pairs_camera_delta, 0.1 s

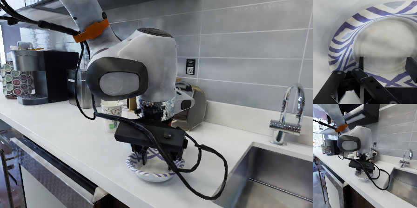R 3 163 523, 2 87 49, -96 -11 24, 68. Camera 294, 2 -97 -23

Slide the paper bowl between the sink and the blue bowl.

position x=+28 y=-11 z=+10 rotation rx=-1.9 ry=-1.2 rz=-2.1 grip=-1
